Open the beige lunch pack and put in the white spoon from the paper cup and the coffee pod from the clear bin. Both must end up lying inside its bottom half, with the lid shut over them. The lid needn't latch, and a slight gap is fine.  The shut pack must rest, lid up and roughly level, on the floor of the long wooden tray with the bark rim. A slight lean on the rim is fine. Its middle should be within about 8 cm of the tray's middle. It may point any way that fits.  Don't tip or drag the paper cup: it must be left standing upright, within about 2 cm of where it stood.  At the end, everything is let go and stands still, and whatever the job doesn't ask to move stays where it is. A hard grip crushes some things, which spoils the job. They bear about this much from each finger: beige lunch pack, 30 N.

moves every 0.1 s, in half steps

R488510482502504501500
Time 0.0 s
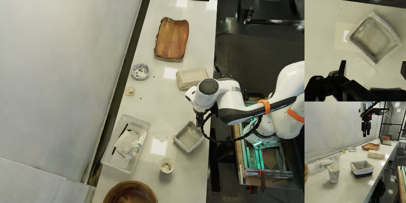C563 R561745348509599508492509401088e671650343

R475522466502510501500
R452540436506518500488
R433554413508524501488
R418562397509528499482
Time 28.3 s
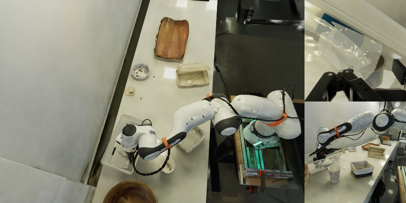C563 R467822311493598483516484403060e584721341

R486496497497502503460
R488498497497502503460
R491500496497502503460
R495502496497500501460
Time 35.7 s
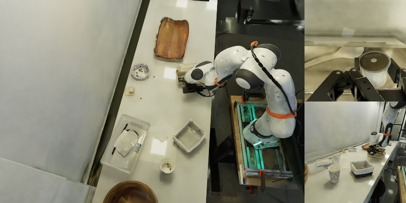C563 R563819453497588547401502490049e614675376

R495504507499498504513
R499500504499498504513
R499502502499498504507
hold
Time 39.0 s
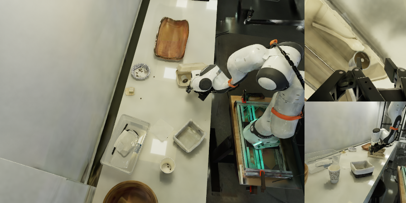C563 R570806436495584554441541430041e628662366

R523510492512432453493
R523510492512432453500
R522512494512432453493
R522512494512432453500
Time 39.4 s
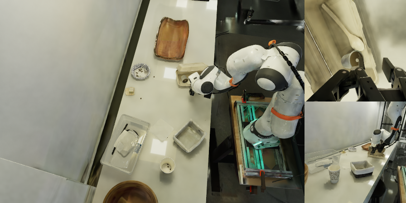C563 R571808435494582556478554419034e627662366

R521510495510442459494
R519506495509450465500
R517502496508468475500
R516500498505482483500
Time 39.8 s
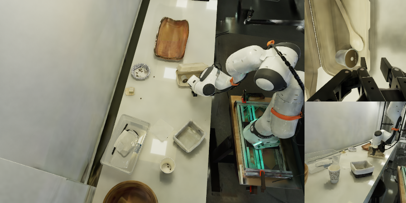C563 R572810435492581557504558419030e626663367

R513498499504490489500
R513498499504494491500
R513498499503496493500
R513498499503496493500
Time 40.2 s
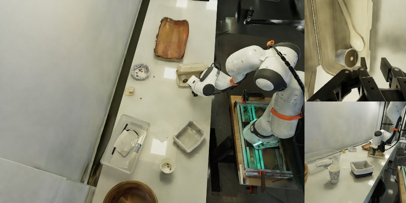C563 R573810435492581558507558419030e626663366

R514498497502498494500
R510496497
R507496498
R503494499
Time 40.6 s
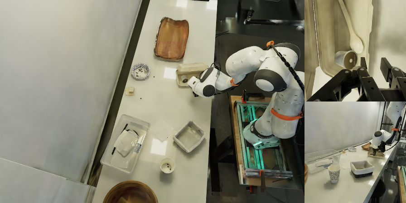C563 R574810435493581559510559420030e626663366

R503494499
R501494498
R501494498
R501494498
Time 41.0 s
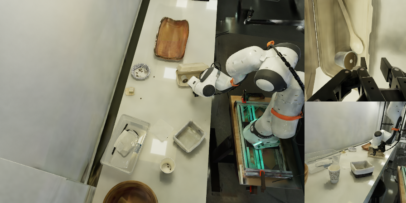C563 R574810435494581559509559420030e626663366

R501496498
hold
hold
hold
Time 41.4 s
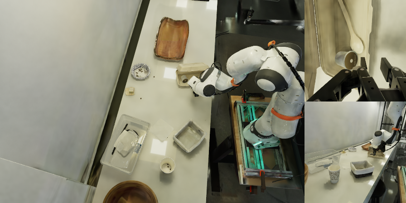C563 R574809435494581559509559420030e626662366

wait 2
R501512513
R504522523
R504534534
R502546544
R494558547
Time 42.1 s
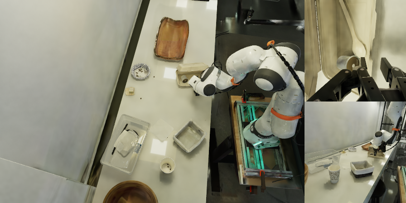C563 R576811438495580560510560420030e625663367

R488566547
R482570540497498503500
R479572537494498504500
R480560524494498504500
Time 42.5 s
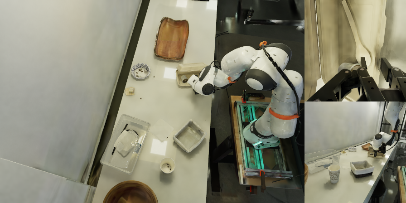C563 R577816444495579561510561421030e620668370

R480548513493498506500
R483538506493498506477
R482530502493500506477
R485526500493500506480
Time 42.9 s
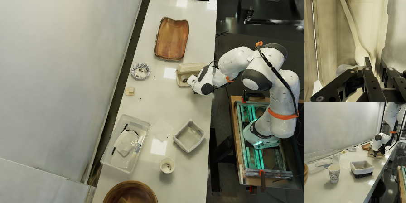C563 R576819445495580560511561421012e618670372

R486524499493500506490
R489522500494500504500
R493518502
R496512499
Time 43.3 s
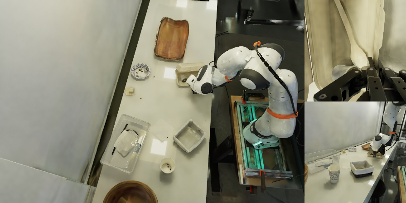C563 R574821445493581558509559420007e617672374

R499506497
hold
hold
R501496498
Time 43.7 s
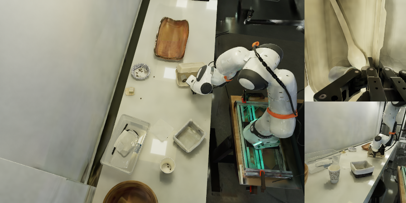C563 R574822445493581558509558419007e616673374

R501496498
R501496498
R501496498
R501496498
R501496498
R501496498
R501496498
R501496498
R501496498
R501496498
R501496498
R501496498
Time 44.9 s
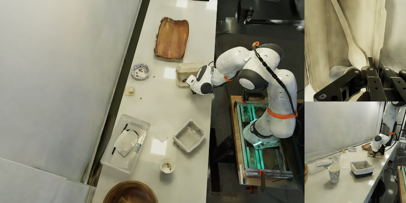C563 R574822445493581558509558419007e616673374

R503496499
R503498499
R503498497
hold
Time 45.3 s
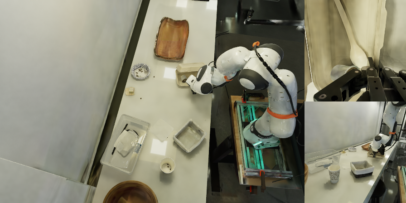C563 R574822445493581558509558419007e616673374

hold
hold
hold
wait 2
R501500503509500499500
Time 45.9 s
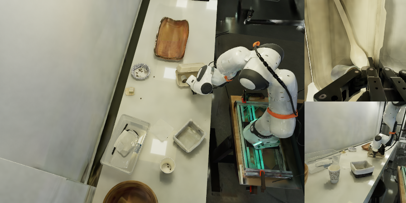C563 R574822445493581558509558419007e616672373

R502500501517500500500
R500494500521500502500
R499488497520502504500
R497472497514502503500
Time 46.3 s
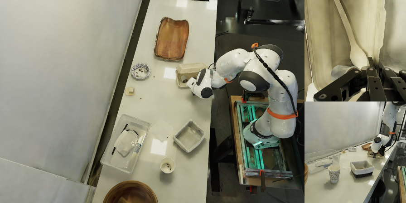C563 R575821444493577564511564424007e616672372

R499456497509502504500
R500430496505502504500
R504412495
R507388498496502500500
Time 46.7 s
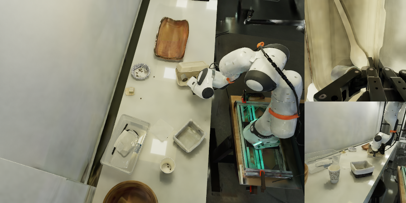C563 R573816443491575565510566425007e619668369

R509372499488502497500
R490390537486500499500
R471414574487496499500
R454450611492494499500
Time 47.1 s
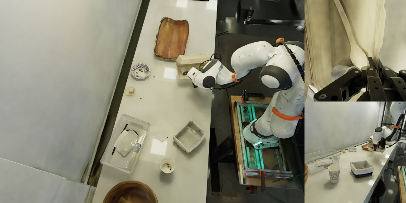C563 R572799446492578562509562422007e631660366

R442482636494492498500
R430502651496492499500
R420518660498490499500
R415526662498490499500
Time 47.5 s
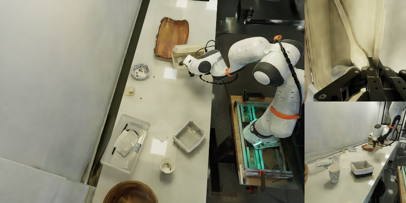C563 R565793466491580560512560421007e628664373

R408528662500490500500
R411528665500484500500
R415526666499478502500
R431526669499466502500
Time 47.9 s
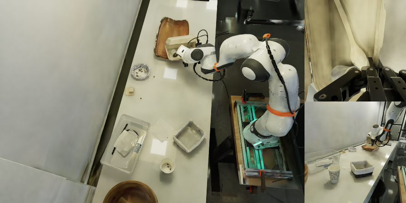C563 R557793484490580559517560422007e623673383

R447524668500458504500
R464524656500450504500
R478522644500448506500
R486522628500448506500
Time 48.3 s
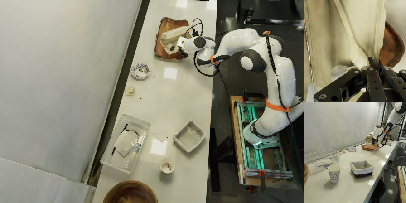C563 R553794506476581553538558428007e631684402

R490518619501448509500
R493516611500448511500
R499516607498448510500
R505516607498450510500
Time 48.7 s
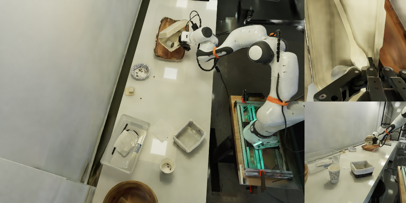C563 R554795518463582544558558442007e647694415

R510514611498452510500
R511520610497454512500
R512530606497456514500
R509558587498464516500
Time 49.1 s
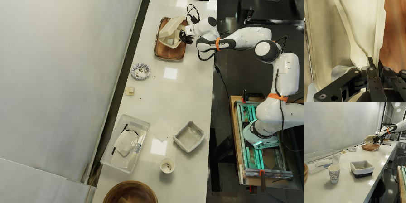C563 R556794529453582532572557460007e657709423

R508584568499474519500
R506598550497486514500
R508600535494496509500
R507584531493502502500
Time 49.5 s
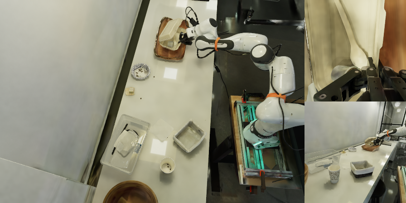C563 R556805533447581526574559468007e657723426

R506568528491504496500
R508552529490506494500
R512544529490508492500
R514542529491508490500
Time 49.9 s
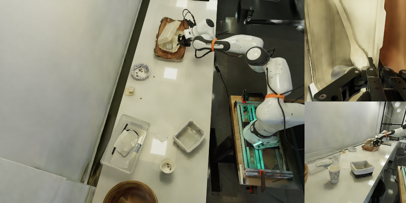C563 R554811533451584523577554466007e652728425

R517544528492508488500
R519540527492508493500
R518534524494508498500
R521530523496508500509
